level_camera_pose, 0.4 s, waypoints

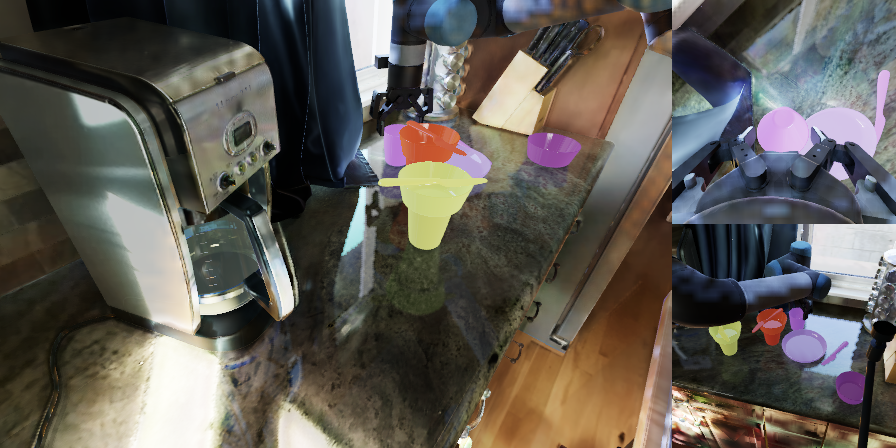R 150 347 841, 0 100 0, 97 0 24, 85. Camera 431, 0 60 80, 100 1 0
R538587460500600500597500524085

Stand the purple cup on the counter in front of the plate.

R537587460500600500597500524085
